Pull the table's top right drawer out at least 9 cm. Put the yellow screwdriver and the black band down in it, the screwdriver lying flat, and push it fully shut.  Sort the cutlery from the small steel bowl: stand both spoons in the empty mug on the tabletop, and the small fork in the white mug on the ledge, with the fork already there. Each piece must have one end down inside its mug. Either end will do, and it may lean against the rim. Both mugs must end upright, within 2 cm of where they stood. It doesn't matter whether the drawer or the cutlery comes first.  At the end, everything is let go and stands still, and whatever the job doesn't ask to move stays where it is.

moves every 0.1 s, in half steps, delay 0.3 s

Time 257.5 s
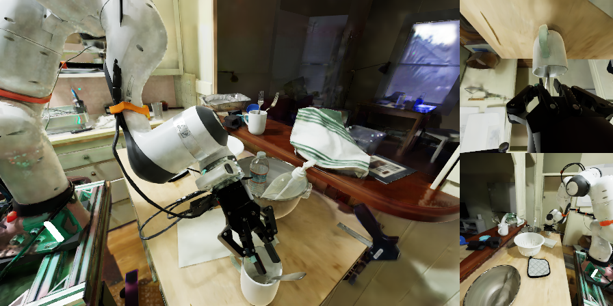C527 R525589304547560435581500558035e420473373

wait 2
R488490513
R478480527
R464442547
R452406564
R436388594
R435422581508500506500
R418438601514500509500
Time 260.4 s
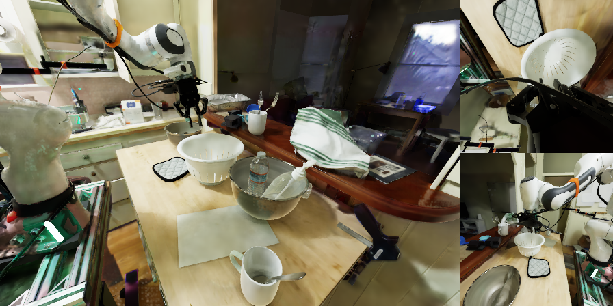C527 R470561423520593470588497547035e390458352

R429528683545508527500
R429534683547508526500
R430548678541506522500
R432560674536504519500
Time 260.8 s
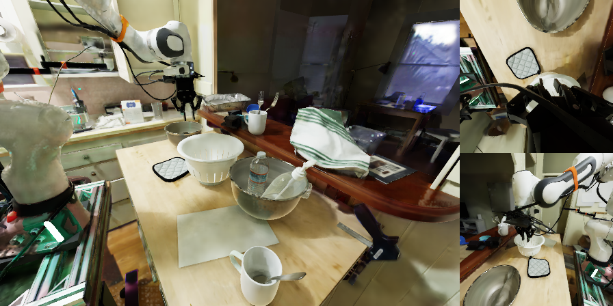C527 R458563450505600493591498542035e389458361

R447576643522502513500
R460590615512500508500
R478586578
R490574552
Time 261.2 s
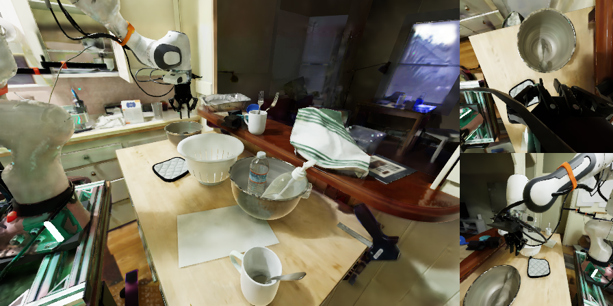C527 R447569475494599516593499537035e387460373

R498544534
R500520524
R499502520
R496496517504498505500
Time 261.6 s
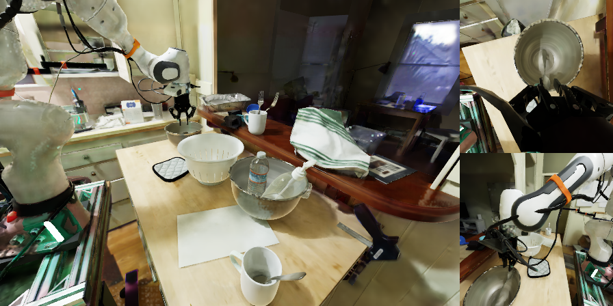C527 R443582485493598518593500537035e385464386

R495496515504498505500
R496500511
R497504505
R497504503
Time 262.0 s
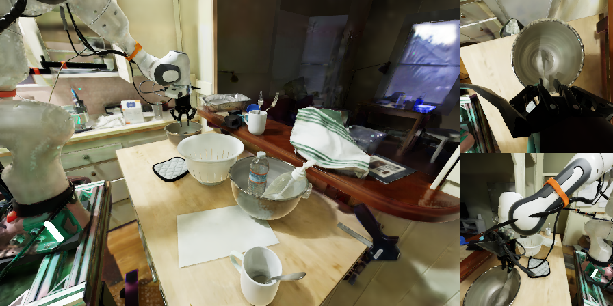C527 R444583487493598519593499537035e385465388

R497504500
R496502498
hold
hold
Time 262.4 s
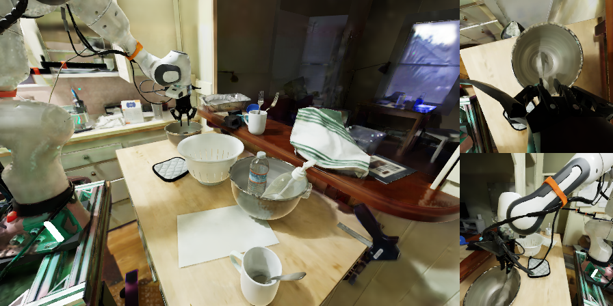C527 R444583488492598520593500538035e385466389

hold
hold
R498514501500504500488
R495528504500506500488
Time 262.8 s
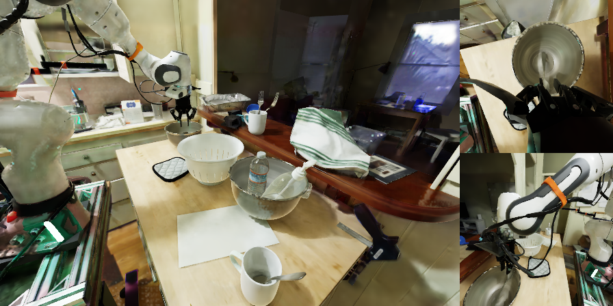C527 R443584488492598519593500538035e385466390

R494552508500508500490
R495572510500510497500
R499578514502508496500
R502576511500506494500
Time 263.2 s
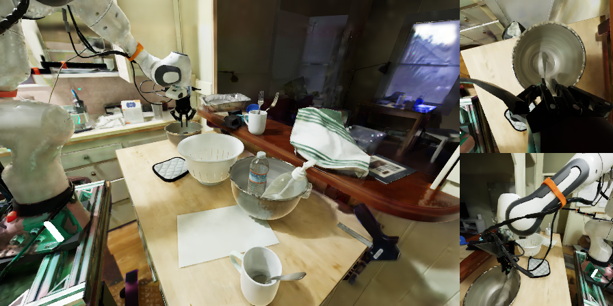C527 R442585488491598519593502537023e385467391

R505564509500504494500
R508550509502502496500
R509534511
R511522512503502495500
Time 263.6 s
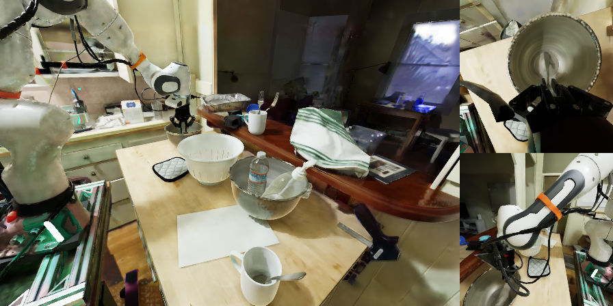C527 R441596489491598518594503533022e384470397

R511514509503502495500
R509508508503500495500
R508504506503500495500
R508500506503500495500
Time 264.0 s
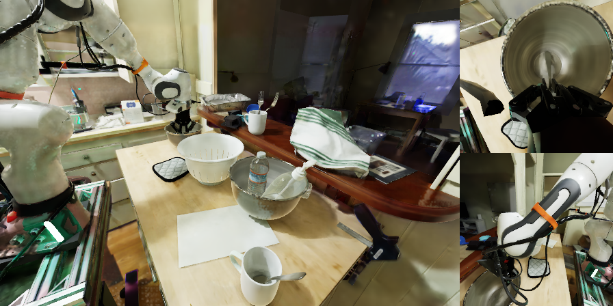C527 R440601490491598518595503533022e384472400

R510500505503502495500
R510500505
R505502503
hold
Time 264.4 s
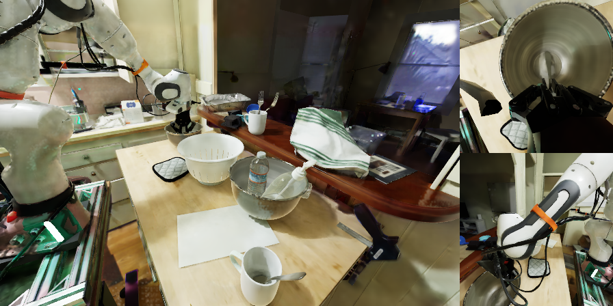C527 R441602490491598518594503533022e384473401

hold
hold
R499500496
R499498496
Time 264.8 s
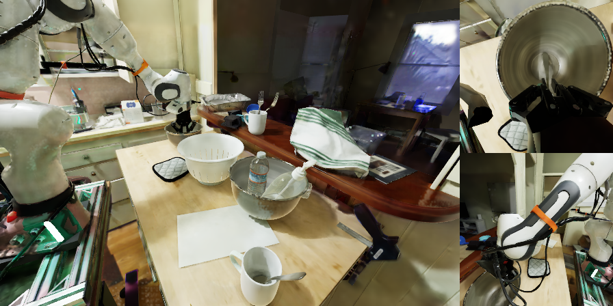C527 R442602491493598519595500532022e384473401

R497498497
R497498497
R497498497
R497498497
R499496498
R497496500
R497496500
R497496500
R497496500
R497496500
R497496500
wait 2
R500500497500498500478
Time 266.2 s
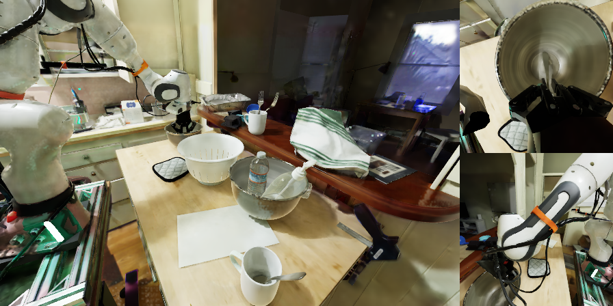C527 R442602491493598519595500532022e384473401

R500502497500498500478
R502502499500498500480
R502502499500498500490
R502502499500498500493
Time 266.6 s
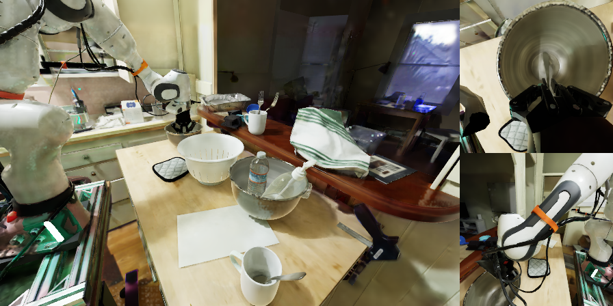C527 R441602491493598520595500532015e384473401

R502502499500498500493
R502480499500498500493
R502458499
R505414493
R504378486496498501493
R511348458490498501493
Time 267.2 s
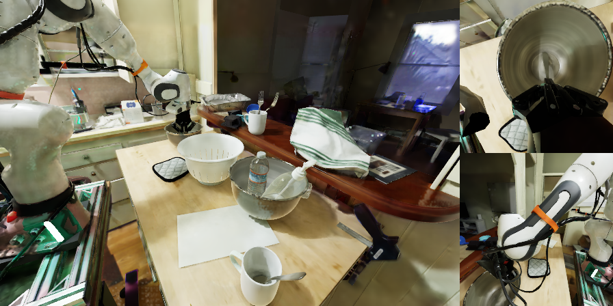C527 R442601491493598520595500532008e384472400

R520332435486496499493
R535336403485496498493
R546348382483496496493
R553370363483496496493
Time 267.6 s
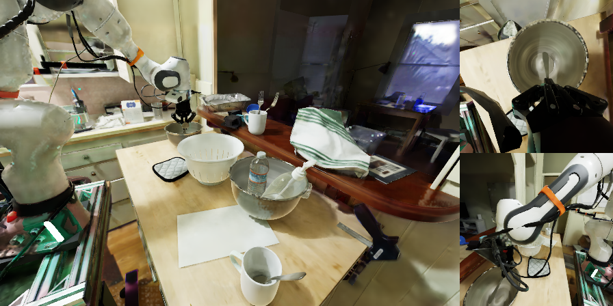C527 R444586489494598518594499534008e384467391

R555388350483496496493
R557408341485496495493
R560418335485496495493
R565428331483496493493
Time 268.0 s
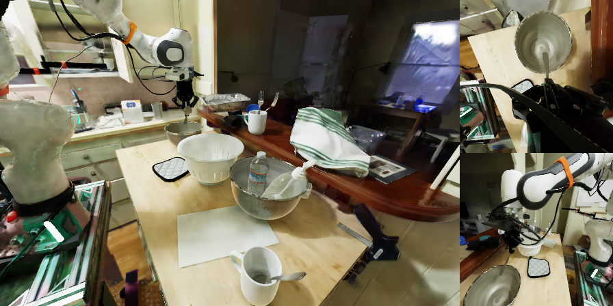C527 R452564473496599511592500538008e388460373

R568434329485496492493
R570444329485494492493
R572450327485492492493
R573458326485492492493
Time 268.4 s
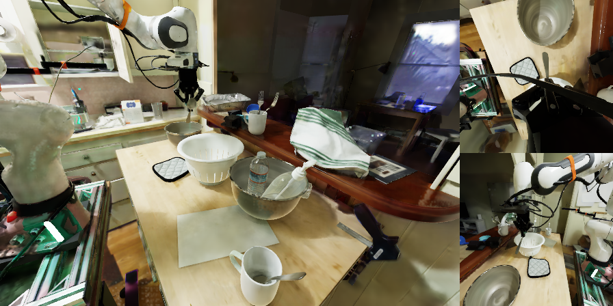C527 R462552448498600502591501541008e390458354

R575462325485492492493
R578468325484492490493
R579470324484492490493
R579474324484492490493
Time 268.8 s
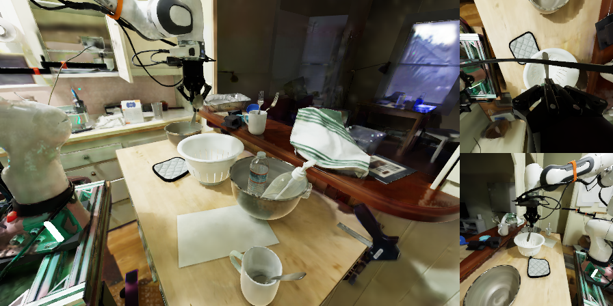C527 R473546423501600495590501544008e390459339

R579478324484492490493
R581482322482492489493
R581486322482492489493
R581488322482494489493
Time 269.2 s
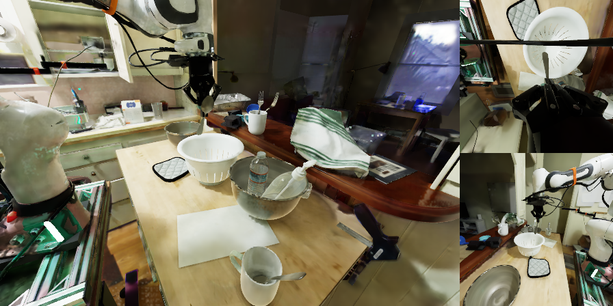C527 R484544397505599489588501548008e388461329

R584492323482494489493
R588494324482492486493
R592496323482492486493
R595498323482492486493
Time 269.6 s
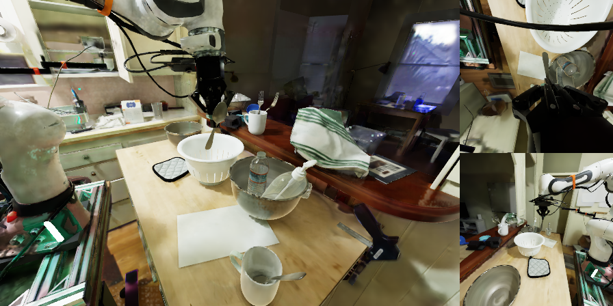C527 R495544370509598482586501551008e385463322

R596498322480492486493
R598500318478494487493
R600502316475494487493
R600510316475496487493e553492539
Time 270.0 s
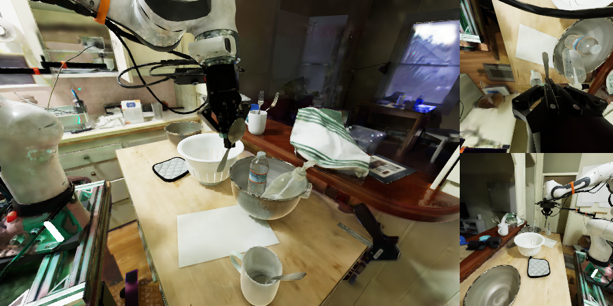C527 R506547345515597478584499555008e384464319

R602516319477496489493e569498536
R594522343479498492493
R585522361481498493493
R566512405481500493493
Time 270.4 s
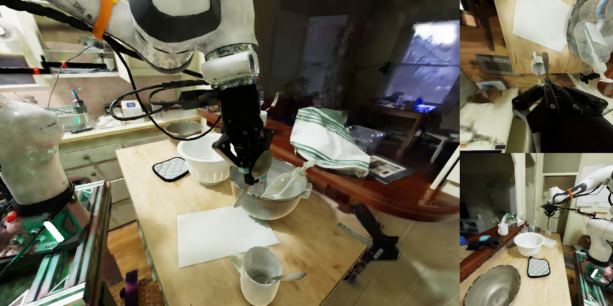C527 R516554320520595476582498557008e387465318

R551506439483500493493
R539488466486500493493
R533472474491502492493
R533462474492502491493
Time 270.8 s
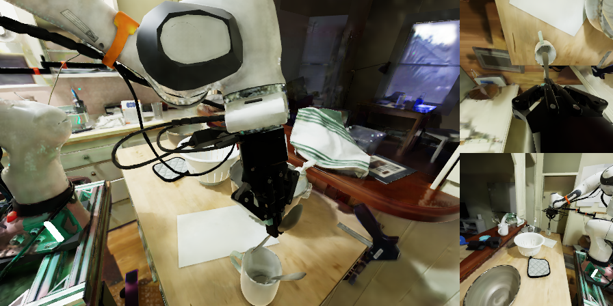C527 R524565303520594472581500558008e396467317

R532458472491504489493
R532458472491504489493
R530460471492504491493
R524466476493502492493
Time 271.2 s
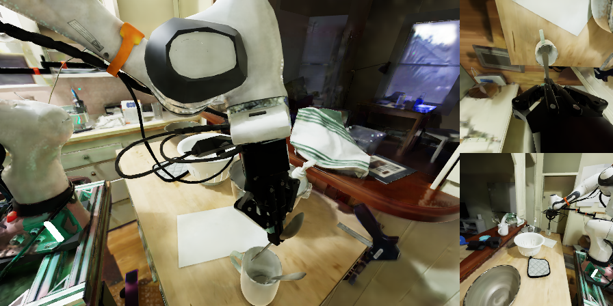C527 R525568303520594471581501559008e398468317

R517476485495502497493
R508488493
hold
R496500501
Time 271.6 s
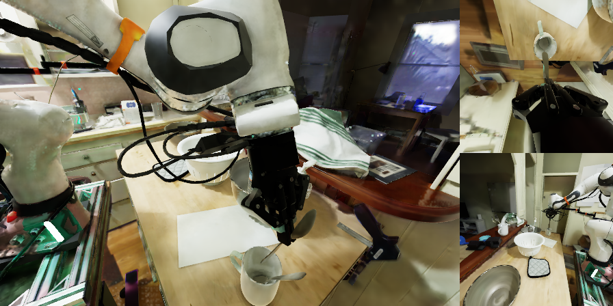C527 R528563300523592469581500558008e398468317

R493502498
R493502498
R495500497
R496500498
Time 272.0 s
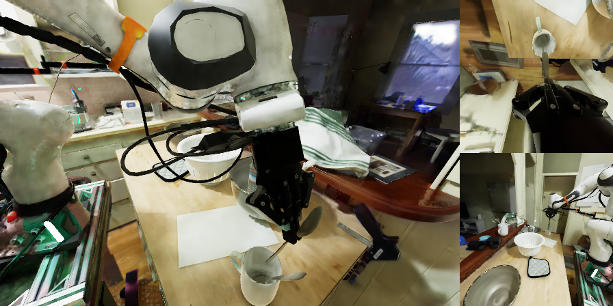C527 R529562299524592468581499558008e399468317

hold
hold
hold
R500514506
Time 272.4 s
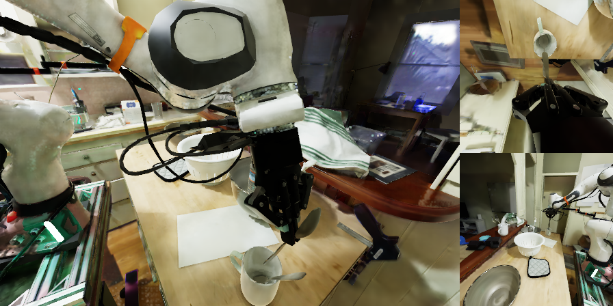C527 R529563299523592468581500558008e399468317

R499530511
R492564521
R485594529
R482612534
R483618539507498496493
R486602536510498496493
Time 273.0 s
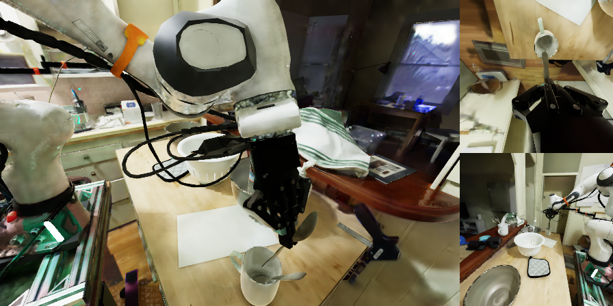C527 R528567300521591466582502557008e400469317

R491584532510498496493
R496562525507498496493
R499548523507498496493
R502532520507498496493
